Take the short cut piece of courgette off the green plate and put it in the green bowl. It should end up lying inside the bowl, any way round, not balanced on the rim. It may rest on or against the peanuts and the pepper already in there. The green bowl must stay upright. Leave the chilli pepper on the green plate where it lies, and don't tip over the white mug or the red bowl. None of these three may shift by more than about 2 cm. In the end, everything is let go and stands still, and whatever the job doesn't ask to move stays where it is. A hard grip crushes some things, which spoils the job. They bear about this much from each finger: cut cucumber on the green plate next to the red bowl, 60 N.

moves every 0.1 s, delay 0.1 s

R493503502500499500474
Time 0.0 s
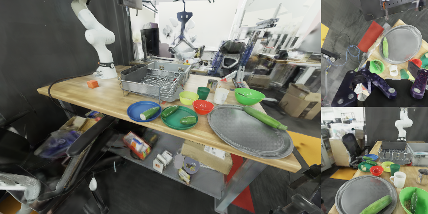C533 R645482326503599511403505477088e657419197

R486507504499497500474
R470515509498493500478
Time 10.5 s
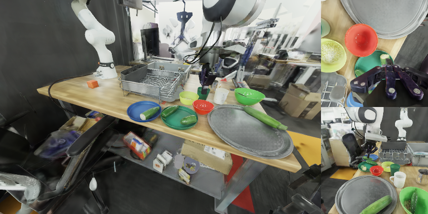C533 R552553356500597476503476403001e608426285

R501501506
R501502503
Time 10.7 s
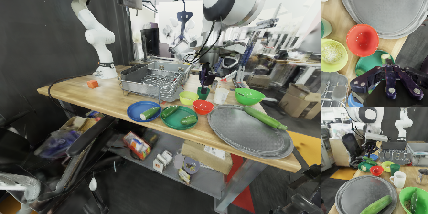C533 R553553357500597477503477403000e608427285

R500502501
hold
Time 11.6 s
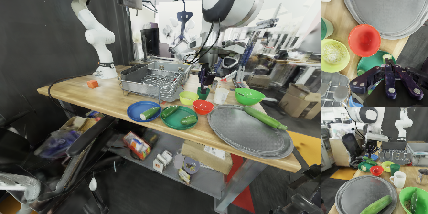C533 R552554358501597477504477403009e608427286

R468513487498488499540
R460522483497482499539
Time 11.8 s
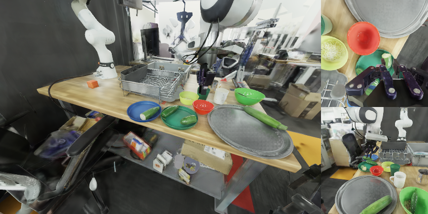C533 R549554356502597477507477403033e607428286

R456529481496478499529
R463533484496480500519
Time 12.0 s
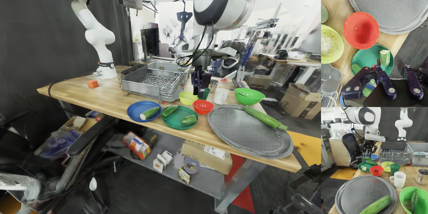C533 R542558353505597476516476404053e603431287

R472534488496484500510
R485528493497489500500
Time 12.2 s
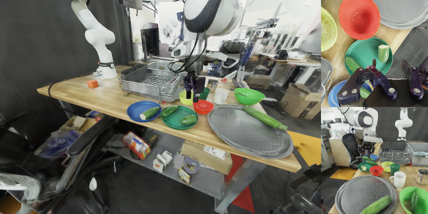C533 R537563350507597475523474406062e600435289

R494521497498493500500
R498511500499495501500
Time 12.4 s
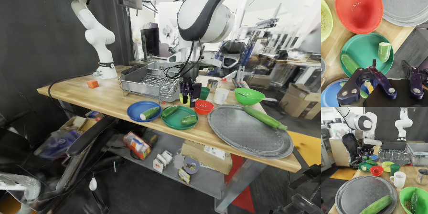C533 R536567349509596474526473407062e598438290

R499504501499496501500
R498500501499497501500
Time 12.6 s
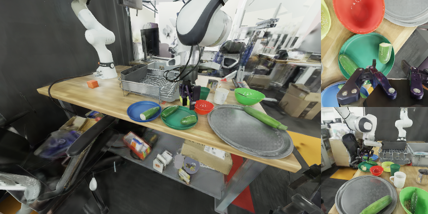C533 R536568349509596474526472407062e598439290

R498499501500497501500
R499499500499497501500
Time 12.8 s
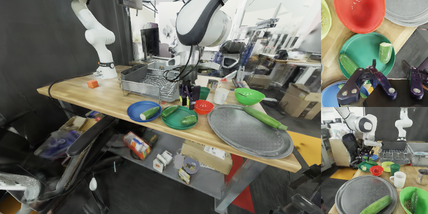C533 R535568349509596474526473407062e598439291

R500500500499497501500
hold
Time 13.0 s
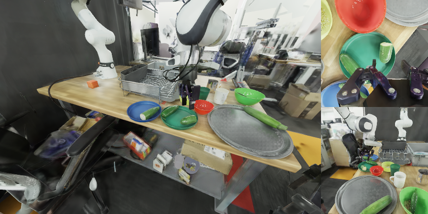C533 R535568349509596474527473408062e598439291

hold
hold
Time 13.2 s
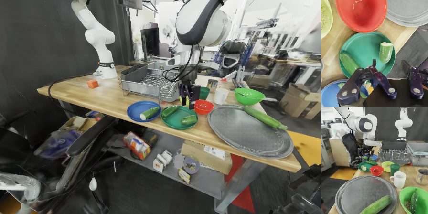C533 R535568349509596474529473408062e598439291

hold
hold
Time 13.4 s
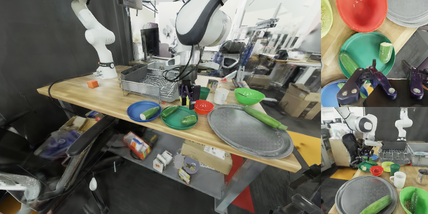C533 R535568349509596474529472408062e598439291

hold
R501505498500502500500
R501511497500503501500
R502522494500508501500
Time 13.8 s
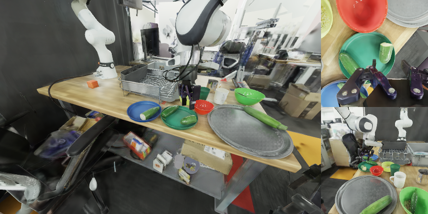C533 R536568349509596474529472408062e597439291

R502529492500511501500
R501528493500512501500
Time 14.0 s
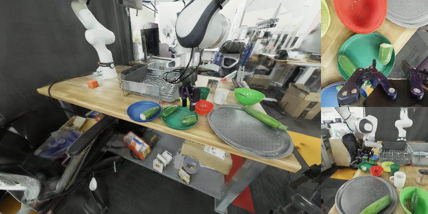C533 R536572348509596472527471408062e597441292

R501527492501510501500
R500523493502507501500
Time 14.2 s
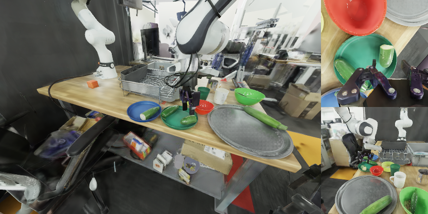C533 R537576347508595471523470407062e596442292

R500519494502506502500
R499514494502505502500
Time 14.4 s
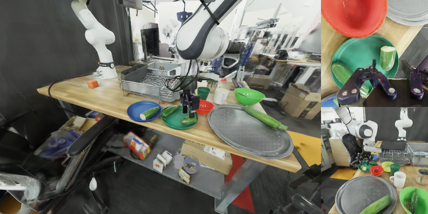C533 R537578347508595471523470407062e596443293

R498512494502505502500
R498510494502504502500
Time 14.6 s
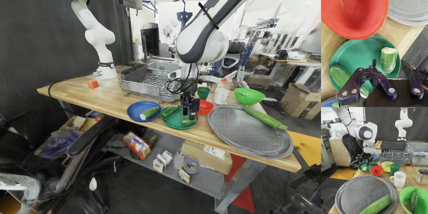C533 R537581346508596471522470407062e596444293

R498510494502504502500
R497510493502504502500
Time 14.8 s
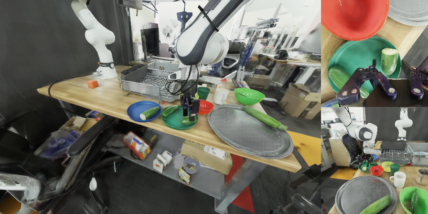C533 R538582346508596472522471407062e595445294

R497510493501504502500
R497510493501504502500
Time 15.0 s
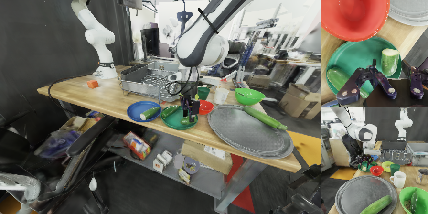C533 R538583346508596472522471407062e595445294

R497507495501504502500
R497505496502504502500
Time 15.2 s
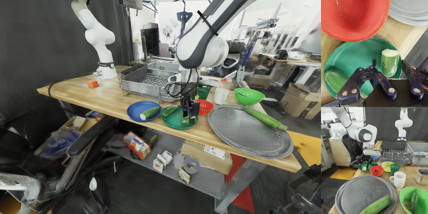C533 R538585345508595471522470407062e595446294

R497502496502504502500
R496501497502504502500
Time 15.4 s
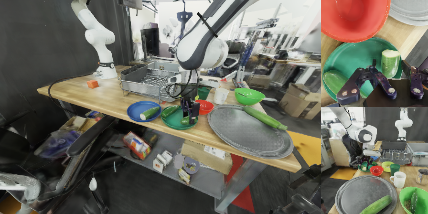C533 R538585345508596471522470407062e595446294

R497501496502504502500
R497501496502504502500
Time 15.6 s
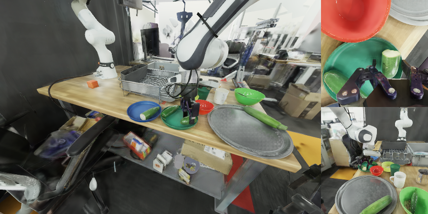C533 R538585345507596472521471407062e595446294

R498500496501503501500
R500499496
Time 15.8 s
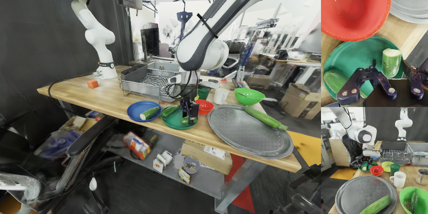C533 R537586345506596472520472406062e595446294

R501497498
R501496499
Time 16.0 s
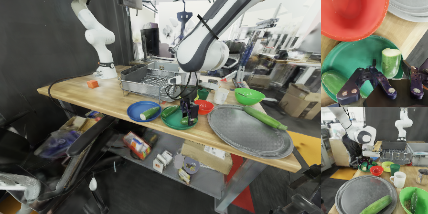C533 R537586344506596472520472406062e595446294

R501495500
R501496500
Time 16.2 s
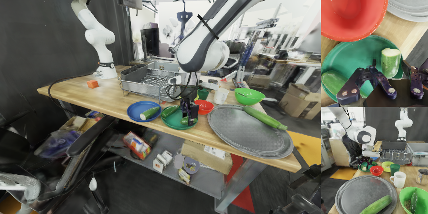C533 R537586344505596473519472406062e595445294

R501497499
hold
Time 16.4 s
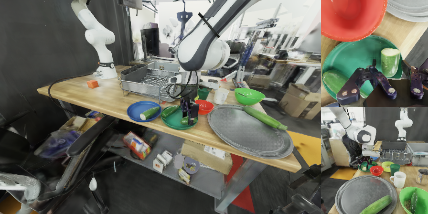C533 R537585345505596473519472406062e595445294

hold
hold
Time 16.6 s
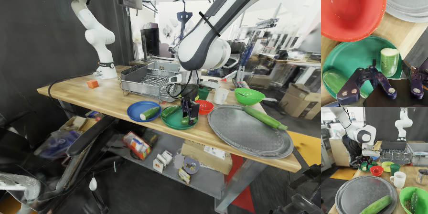C533 R537585344505596473519472406062e595445294

hold
hold
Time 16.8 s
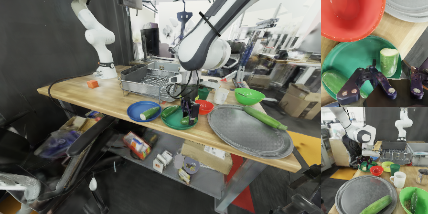C533 R537585344505596473519472406062e595445294

hold
R500501501500500500460
R500501501500500500460
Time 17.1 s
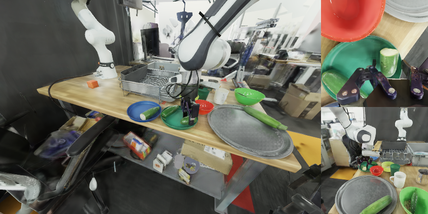C533 R537585344505596473519472406059e595445294

R500501501500500500460
R500501501500500500460
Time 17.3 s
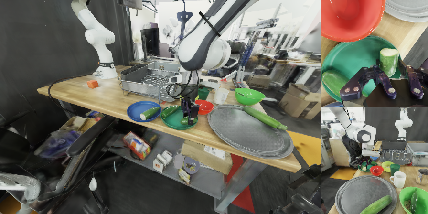C533 R537585344505596473519472406038e595445294

R500501501500500500462
R500501501500500500465
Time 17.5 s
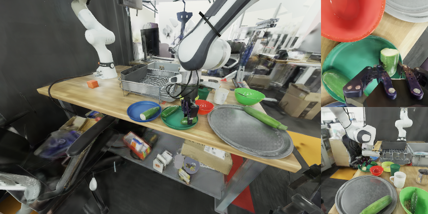C533 R537585344505596473519472406035e595445294

R500501501500500500465
R500501501500500500465
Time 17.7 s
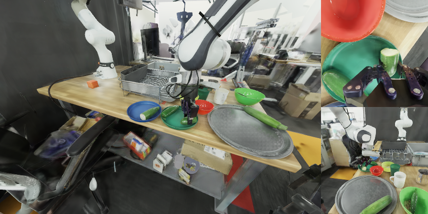C533 R537585344505596473519472406035e595444294

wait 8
R499494500
R499488500
R501471501
R502453502
R512433506500502499490
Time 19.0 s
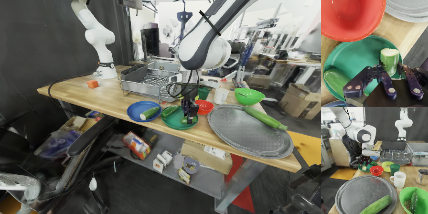C533 R537582345505596473519473406035e596443293

R523418509501504499490
R542418516502508498490
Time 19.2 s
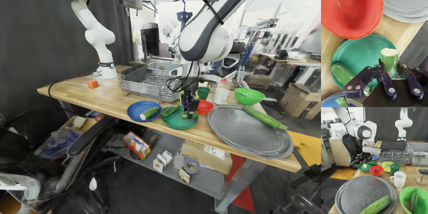C533 R537573348504596473518473405035e599438291

R558424520503512497490
R572440524504516496490
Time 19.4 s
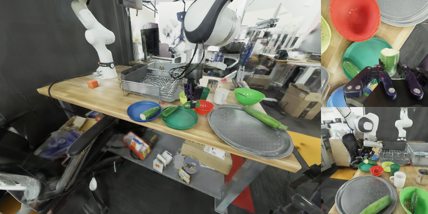C533 R541564351502597474515474405035e602434290

R579453526505518496490
R582466527505520496490
